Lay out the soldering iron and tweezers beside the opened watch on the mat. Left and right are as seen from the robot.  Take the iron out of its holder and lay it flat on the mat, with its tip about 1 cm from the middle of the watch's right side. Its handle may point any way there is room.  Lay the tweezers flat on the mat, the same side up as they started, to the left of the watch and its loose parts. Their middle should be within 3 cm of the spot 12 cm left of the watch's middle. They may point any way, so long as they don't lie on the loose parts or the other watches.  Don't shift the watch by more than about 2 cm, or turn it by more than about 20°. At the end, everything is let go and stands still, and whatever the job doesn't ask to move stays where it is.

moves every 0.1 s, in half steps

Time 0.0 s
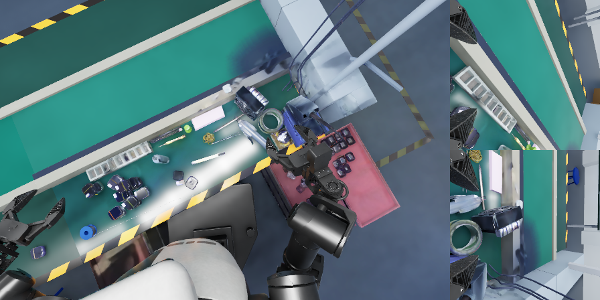C585 R545673282467556576591499541093e550668163 L355678231521559578596501473093e403659127

L504502504e500502502
L511504517502500496500e499506508
L523508534505502490500e500512518
L538514552507504485500e500518528
L550518569510506481500e501522538
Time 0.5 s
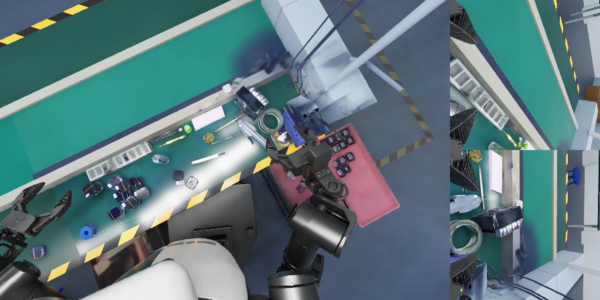C585 R545673282467556576591499541093e550668163 L361680239526554580596495472093e403661131

L565518584512508477500e502526546
L582518598512508475500e501528556
L599516609510512473500e502530564
L620510615509516471500e503530575
L638502621507518470500e503528581
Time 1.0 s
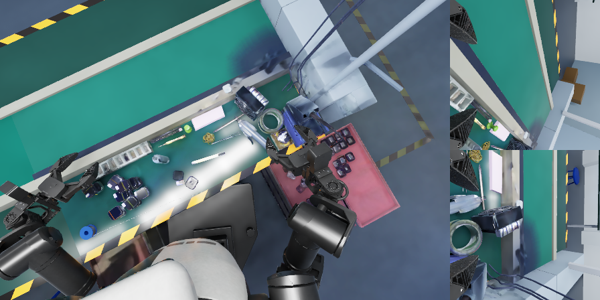C585 R545673282467556576591499541093e550668163 L384684265544539581589476463093e404668147

L656496620507522470500e505524585
L674490616504526474500e506520591
L687486605502528478500e506514595
L703478592500532482500e507508597
L710478575495536488500e507502601
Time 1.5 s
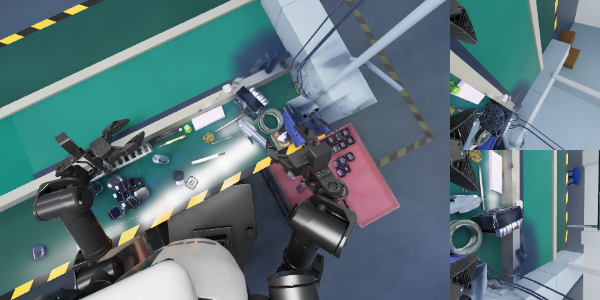C585 R545673282467556576591499541093e550668163 L430682292568527568572459444093e405672169

L718476555495538493500e509496603
L714482533494538499500e509490597
L708492510493540507500e510482595
L696504491495538516500e510476593
L677516473494538522500e510472589
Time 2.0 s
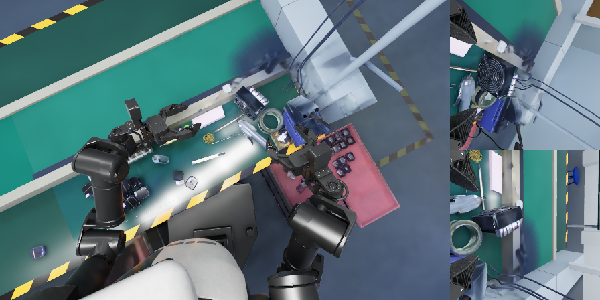C585 R545673282467556576591499541093e550668163 L481680296584534541553458426093e408668193

L652534459494536528500e509468585
L624546455497532534500e509464579
L597560450499530538500e508462573
L569570452500528540500e506460569
L538578459502524542500e506458563
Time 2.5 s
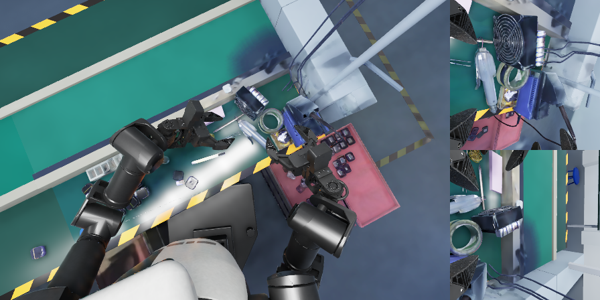C585 R545673282467556576591499541093e550668163 L507694285577561519543471415093e410659212

L511580467502520544500e505458555
L490578475504516545500e506460549
L477570484506514541500e504462543
L467562491507512537500e503466536
L456556500507508535500e501468530
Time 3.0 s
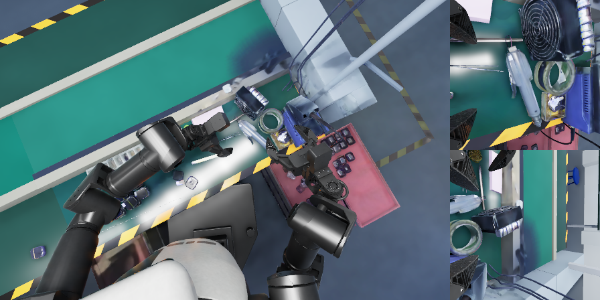C585 R545673282467556576591499541093e550668163 L502712281553584514540490409093e411650223

L453546504507506531500e500472526
L459534506506504525500e500478520
L467524505504502518500e501484514
L480514504503502510500e499490508
L492504501e500496504
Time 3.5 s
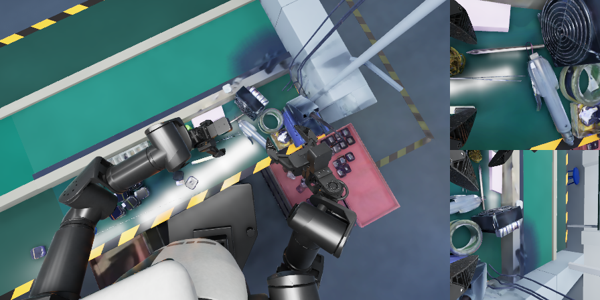C585 R545673282467556576591499541093e550668163 L495718281540591516538500407093e411646227

L496502502
hold
hold
hold
L504504500500500500460
L508508501500500500460
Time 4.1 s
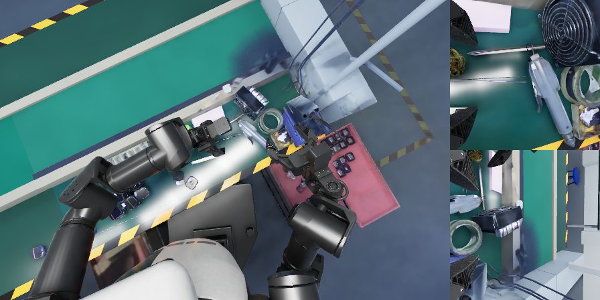C585 R545673282467556576591499541093e550668163 L495719282539591516538500407080e411646227

L512510499500500500460
L512510497498500500460
L510510499498500500468e503488510
L508510501500500500478e501486512
L501508506502500502489
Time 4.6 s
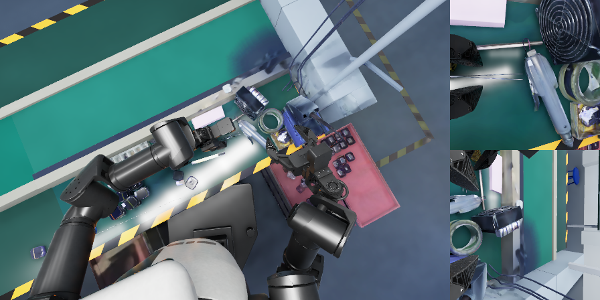C585 R545673282467556576591499541093e550668163 L497721282539591515538499407027e413644228

L502508502
L506504501
L508504501
L506504501
L504504500e497488508
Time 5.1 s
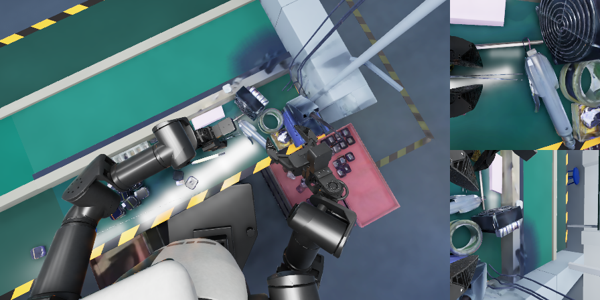C585 R545673282467556576591499541093e550668163 L499723281539591515538499407024e414644228

L504506500e497488510
L497508506
L500508504
L504506502
L506506501
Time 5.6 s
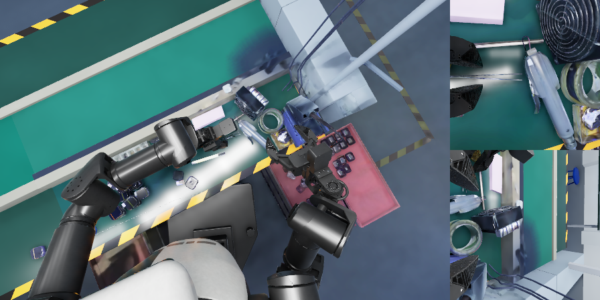C585 R545673282467556576591499541093e550668163 L499724282539591516538500407024e414643229

L506506501
L504506500
L504502498500500500475e497492506
L502500498500500500476e497490506
L498500504502502500484
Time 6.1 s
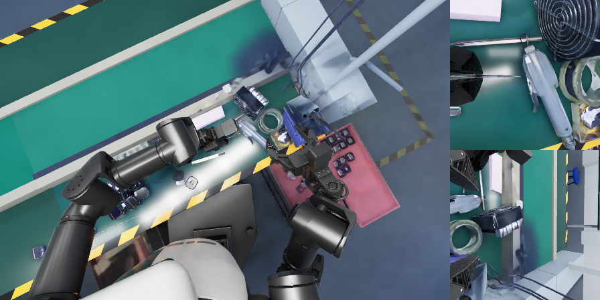C585 R545673282467556576591499541093e550668163 L500725282539591515537500407003e414642230

L496502504
hold
hold
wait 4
L500488498
L498478496
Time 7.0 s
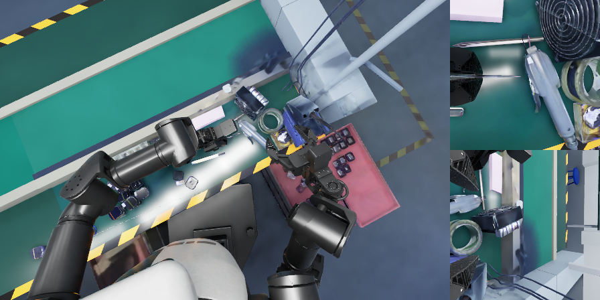C585 R545673282467556576591499541093e550668163 L499724282539591515537500407003e414642230

L500468496
L499468494
L499470490
L497474488
L497476484e483486507
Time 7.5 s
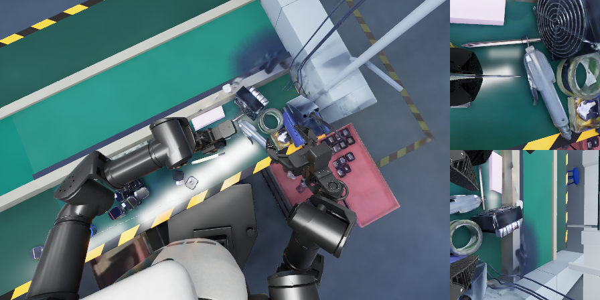C585 R545673282467556576591499541093e550668163 L498718278539591515537500407003e411641230

L495476484e481484508
L494482497
L500492500
hold
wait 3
L498498496e496502498
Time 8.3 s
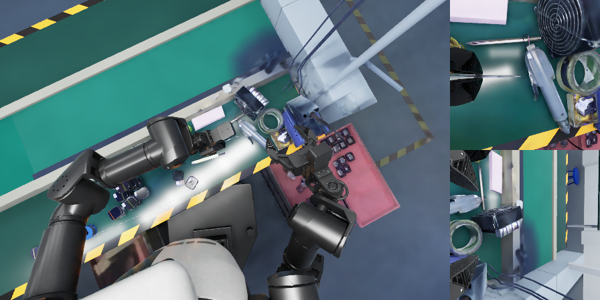C585 R545673282467556576591499541093e550668163 L497715277539591516537500407003e407639231

L485502483e479506492
L465506463e453512482
L447508445500500498498e430516470
L436504426e413518458
L428500409e406514450
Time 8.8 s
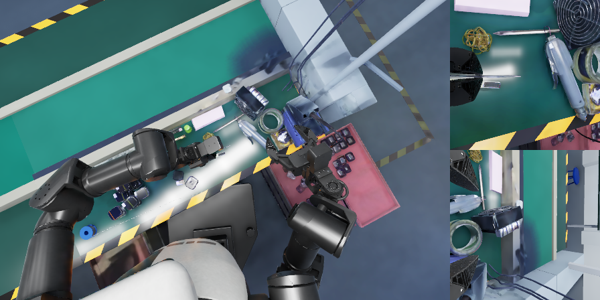C585 R545673282467556576591499541093e550668163 L486715264540590516537500407003e394642224

L425496393500502498498e403508441
L422492385500504500498e403500435
L426486381498506500498e411494434
L434482386498506502498e423488437
L443482399e436486446
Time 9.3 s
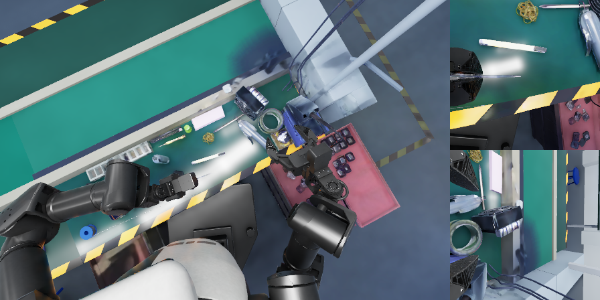C585 R545673282467556576591499541093e550668163 L468712237540590515534500406003e373641210

L457484420498504502498e454486456
L474488450e472492473
L490494481e489496489
L498500496
hold
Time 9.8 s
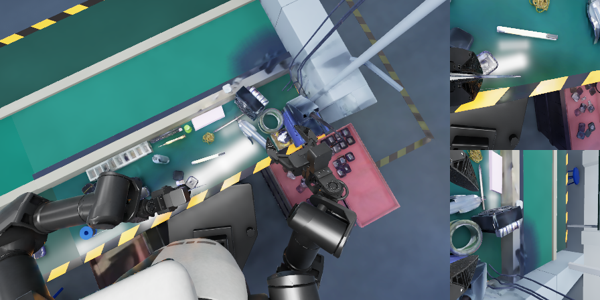C585 R545673282467556576591499541093e550668163 L464710228540591513533499406003e367639205

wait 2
L490504495
L479508492
L473510490
L473508490
L473508490e471470485
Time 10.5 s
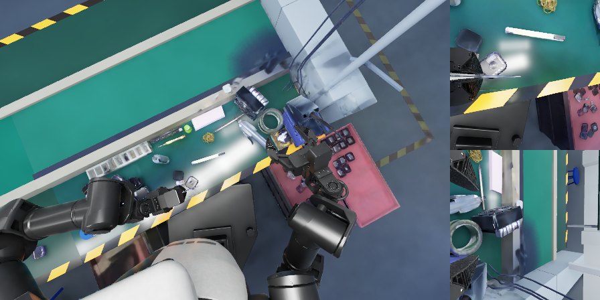C585 R545673282467556576591499541093e550668163 L459712227540591513533499406003e362636201

L471510489e471470483
L469510489
L473508490
L473508490
L473508490
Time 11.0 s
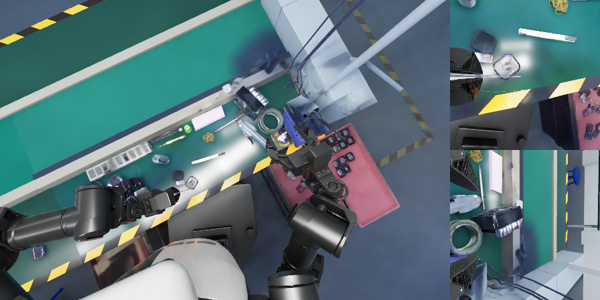C585 R545673282467556576591499541093e550668163 L452714225540591514533500406003e356630196

L473510488
L473510488
L473510488
L473508488
L473508488
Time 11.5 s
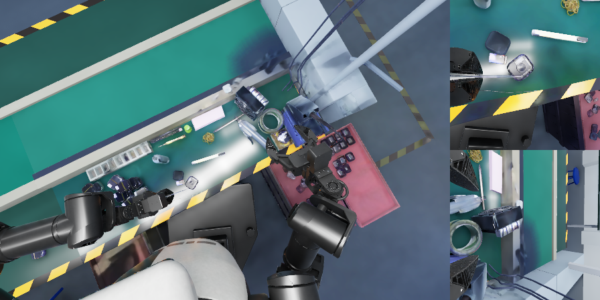C585 R545673282467556576591499541093e550668163 L445716223540591514533500405003e352626190

L473510488
L473510488
L473508488
L483506490
L485506493
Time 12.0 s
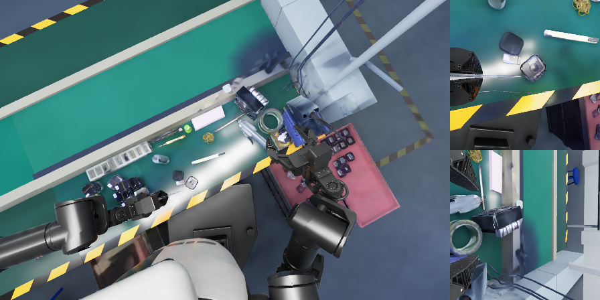C585 R545673282467556576591499541093e550668163 L439718221540591513533500406003e349621184

L485506493
L481506492
L485506491
L485508493
L487508493
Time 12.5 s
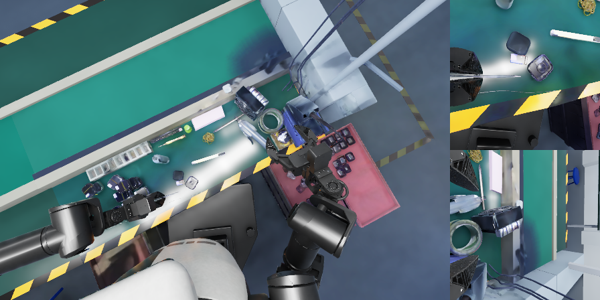C585 R545673282467556576591499541093e550668163 L436719220540591513533500405003e347619181

L486508495
L490508495
L490510495
L492510495
L492510497
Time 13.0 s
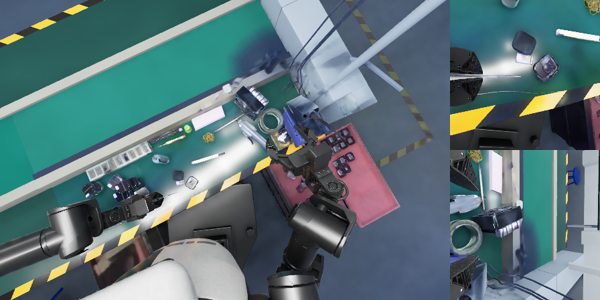C585 R545673282467556576591499541093e550668163 L434721219540591513533500405003e347618179

L494508497
L494508497
L496506498
L496506498
L498508498
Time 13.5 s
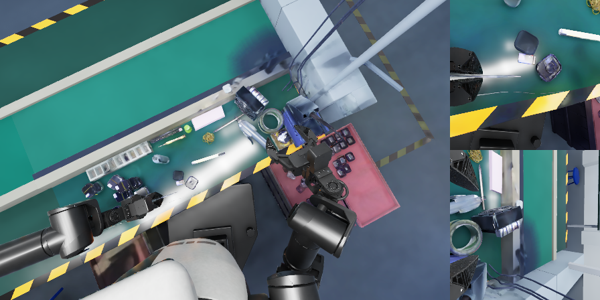C585 R545673282467556576591499541093e550668163 L433722219540591513533500405003e347618179

L498510498
L500510498
L500508498
L500508498
L500508498
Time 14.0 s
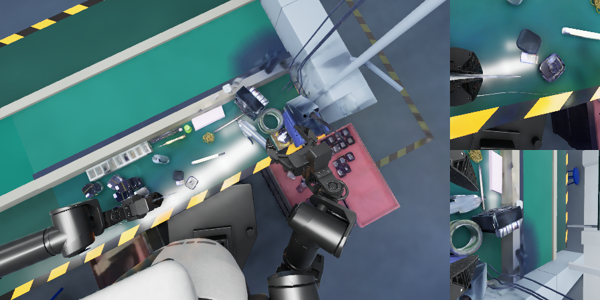C585 R545673282467556576591499541093e550668163 L432724219540591513533500406003e347619179

L500508498
L500504500
hold
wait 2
L502502500500500500521
L500500500500500500521
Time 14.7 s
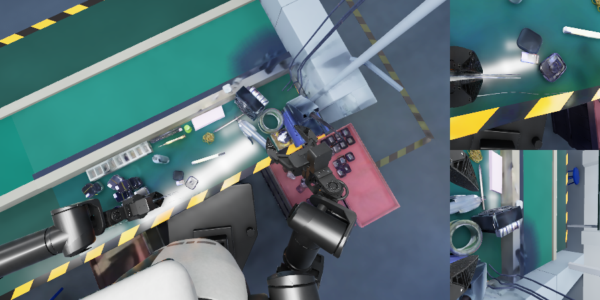C585 R545673282467556576591499541093e550668163 L433725219540591513533499406011e347619179

L500500500500500500517
L500500498500500500507
L500490500
L500480500
L498474502
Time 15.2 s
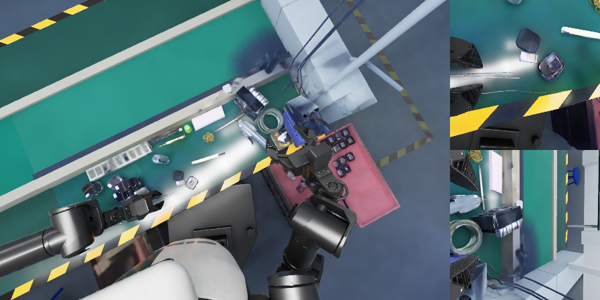C585 R545673282467556576591499541093e550668163 L433723219540591513533499406023e347618179

L496474502
L494474501
L492474501
L490476499
L490476499
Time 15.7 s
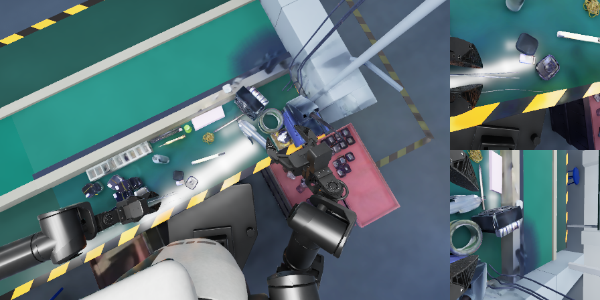C585 R545673282467556576591499541093e550668163 L431717218540591513533499406023e345614176

L490476499
L490476499
L492486499
L496494502
hold
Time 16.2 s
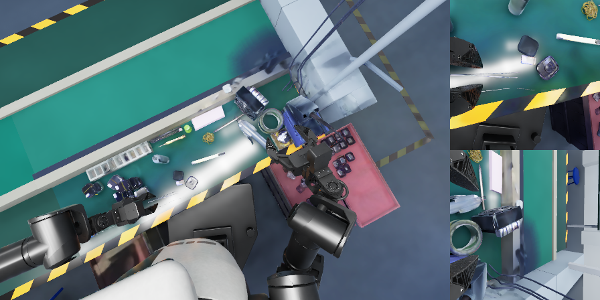C585 R545673282467556576591499541093e551668163 L429713218540591513533499406023e345611174

hold
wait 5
R508502501497498484460
R518504504497496470460
R516504503497494464462
R516508501495494461478
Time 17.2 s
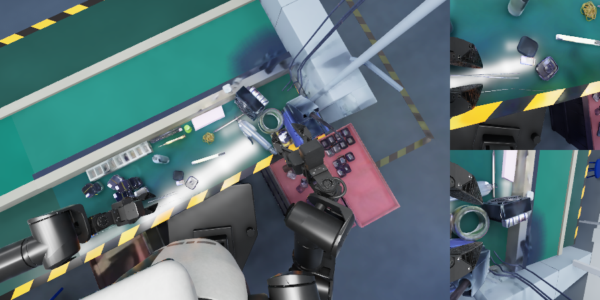C585 R549674282479563574589481542054e561664165 L429713218540591513533499406023e344610174

R514506501495492461493
R514504503495492463500
R514506503495494463500
R514504505497494462500
R512504503495492461500
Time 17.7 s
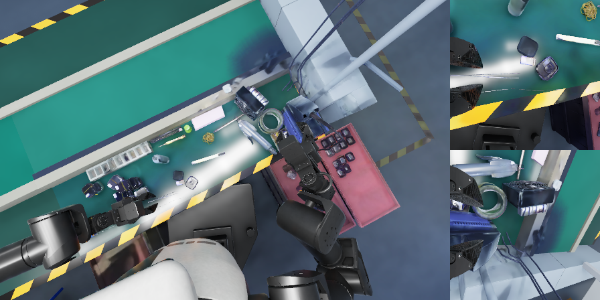C585 R555676283499570571576454547051e579655173 L429713218540591513533499406023e344610174

R512504503495492463500e539472554
R514502505497492462500e506498545
R510516501493494461500
R514514501492494459500
R516512503494494459500
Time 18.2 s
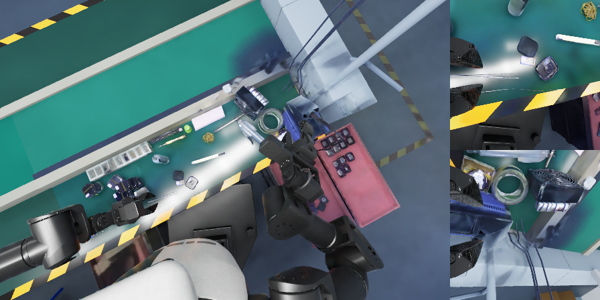C585 R560676284520570569554433551051e584652184 L429713218540591513533499406023e344610174

R518510506495494461500e489510511
R518510506493494461500e475524488
R522512502493498463500
R524510502495498465500
R520510502495496465500e476520474
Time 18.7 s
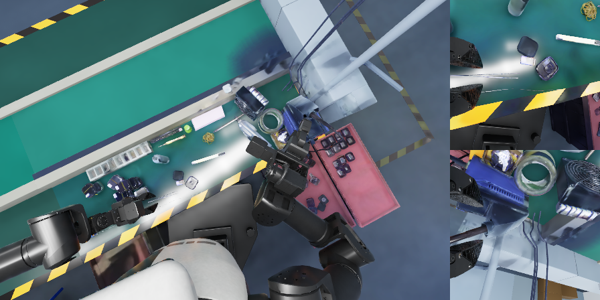C585 R565676286540561568525421556051e581655185 L429713218540591513533499406023e344610174

R520508502495496463500e473522469
R524510498495498463500
R524508502495496463500
R520510502495496463500
R522508502495496463500e487508483
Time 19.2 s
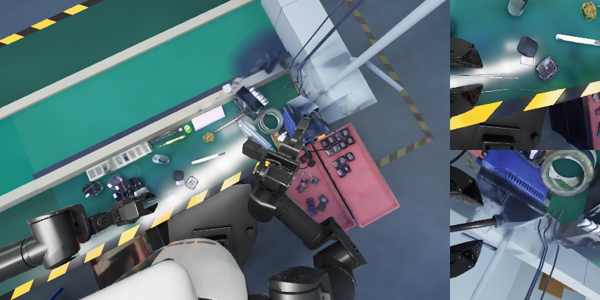C585 R570677286556547568496419559051e577658181 L429713218540591513533499406023e344610174

R512508501496498480500e486510481
R512508497496500482500
R514500501498498476500
R512506501496496478500
R508504501497498488500
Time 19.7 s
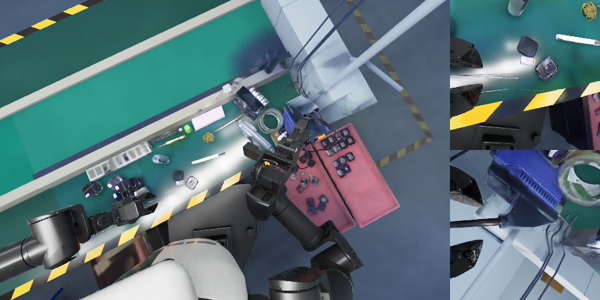C585 R573678287563538568480423561051e576659179 L429713218540591513533499406023e344610174

R508502501499498488500e491506487
R508502503498498482500e489506485
R512508499496500482500
R512504501498498482500
R506502501499498490500
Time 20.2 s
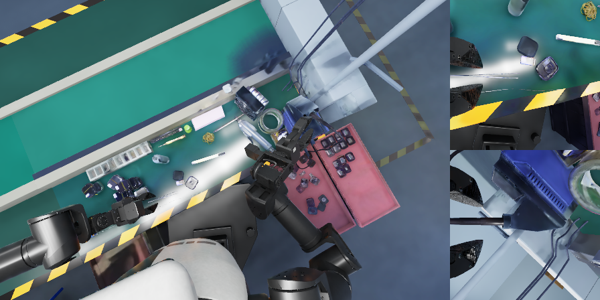C585 R575678287567530568469428562051e575659177 L429713218540591513533499406023e344610174

R502504498
hold
hold
R508504505500500500483
R513508511500500500483
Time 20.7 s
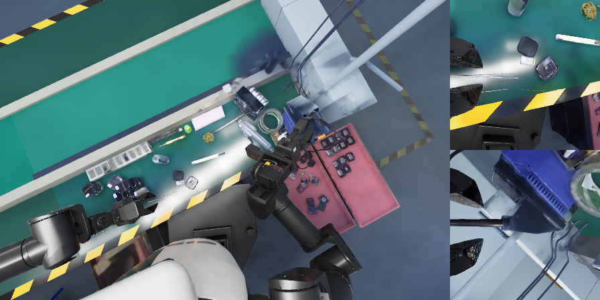C585 R576680288566530568468428562043e575659177 L429713218540591513533499406023e344610174

R517506516500502498487
R519504518500502498495
R511502511
R511500509
R513502511
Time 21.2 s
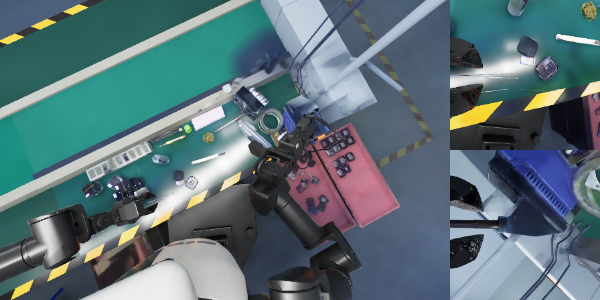C585 R579681291567530568468429563034e576659179 L429713218540591513533499406023e344610174

R513500511
R507498507
R507498507
R509500509
R511500509
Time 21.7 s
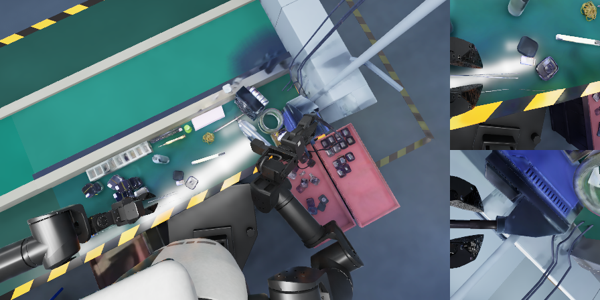C585 R581682292567530568468429563034e576659180 L429713218540591513533499406023e344610174

R511500509
R509498507
R506496505500500500466
R504496502500500500466
R502496502502500500475
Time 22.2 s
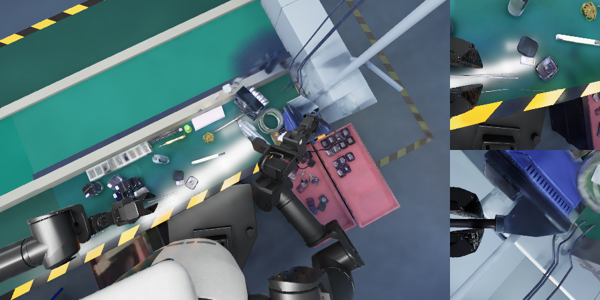C585 R582682293567530568468429563015e577658181 L429713218540591513533499406023e344610174

R502498500500502500486
R502498500500502500486
R500498502502500500486
hold
hold
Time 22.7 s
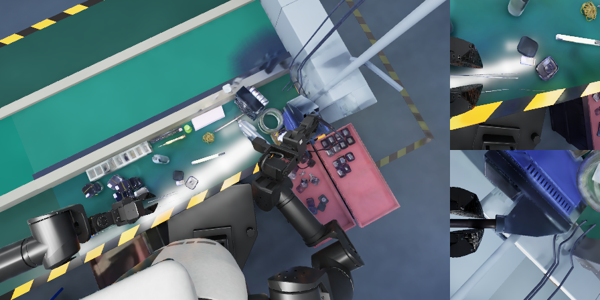C585 R582682293567529568468429563015e577658181 L429713218540591513533499406023e344610174

hold
hold
R503492492
R507484487
R512478483
R512476483
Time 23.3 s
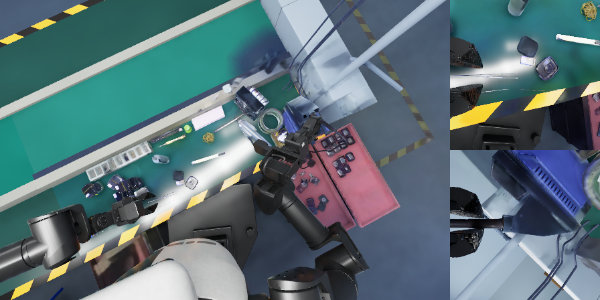C585 R583679291567529568468429562015e579656179 L429713218540591513533499406023e344610174

R512478483
R512478483
R512480483
R510482483
R510482481
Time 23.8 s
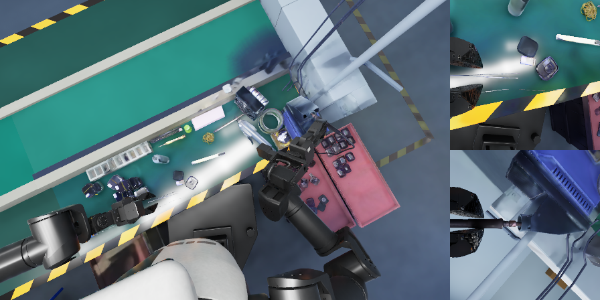C585 R585674287567529568468428562015e584652176 L429713218540591513533499406023e344610174

R510482481
R512480483
R512480483
R510480481
R510482481
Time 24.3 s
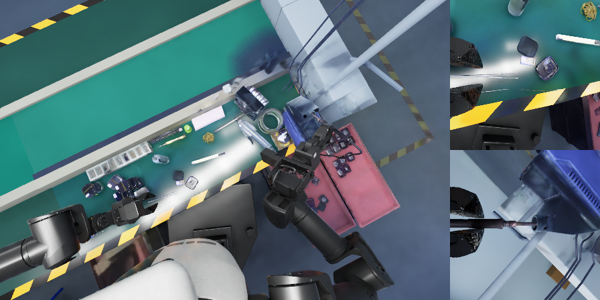C585 R588669282567529568468428562015e588648173 L429713218540591513533499406023e344610174

R510482483e508486479
R510480483e506488476
R510482481
R510484481
R512482483
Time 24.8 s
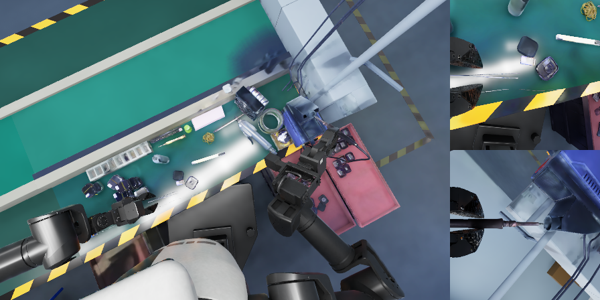C585 R590665278567529568468428562015e590644169 L429713218540591513533499406023e344610174

R510482483
R507490489e501492484
R502498496e495502488
hold
hold
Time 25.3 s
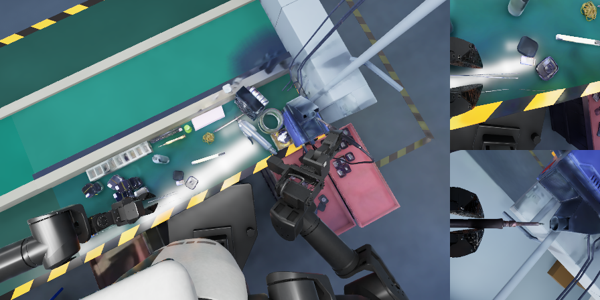C585 R591663276567529568468428562015e592641167 L429713218540591513533499406023e344610174

hold
R488502497489496511490
R476504494478490520490
R472496496478488520490
R472498494476488520490e532448507
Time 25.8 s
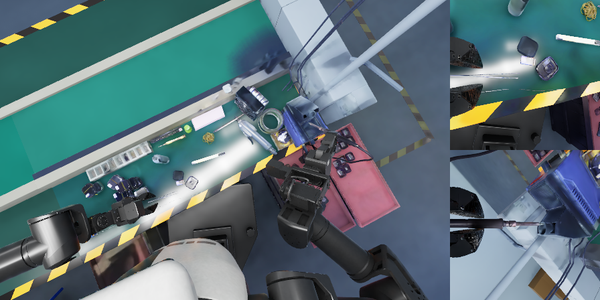C585 R587665275558548566474434571015e597633169 L429713218540591513533499406023e344610174

R472500494476486520490e530446505
R474494496478488520490
R474496494478488520490
R474496496478488520490
R476496494478488520490
